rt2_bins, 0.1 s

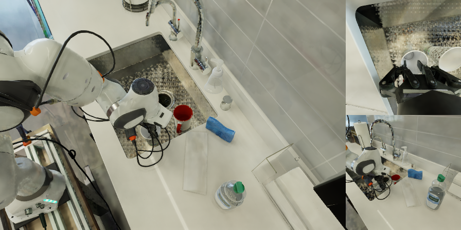R 459 0 -61, 1 0 -100, 20 98 0, 43. Camera 314 -414 895, 24 40 -88, 86 -52 0

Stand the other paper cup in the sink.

0 129 127 143 128 128 128 127
